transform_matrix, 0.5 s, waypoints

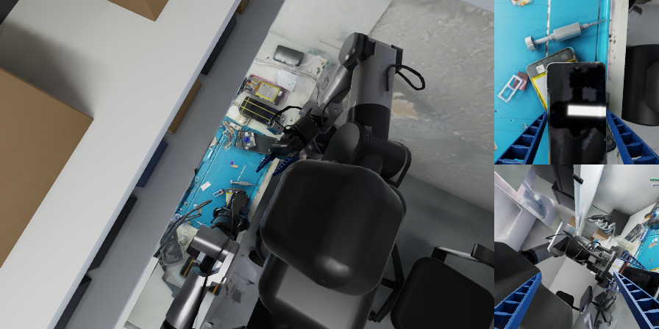R 166 -120 195, 30 94 17, 50 0 -87, 98. L 205 51 22, 2 -34 -94, -100 -7 0, 76. Camera 180 -3 940, 7 -14 -99, -89 -45 0
right matrix: 0.815 0.498 0.295 0.166 -0.342 0.004 0.940 -0.120 0.467 -0.867 0.174 0.195; gripper: 0.098
left matrix: 0.067 -0.997 0.024 0.205 -0.936 -0.071 -0.344 0.051 0.345 0.001 -0.939 0.022; gripper: 0.076

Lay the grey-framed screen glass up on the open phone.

right matrix: 0.816 0.497 0.294 0.167 -0.342 0.007 0.940 -0.120 0.465 -0.867 0.176 0.195
left matrix: 0.065 -0.998 0.021 0.204 -0.936 -0.068 -0.345 0.051 0.346 0.002 -0.938 0.016; gripper: 0.066
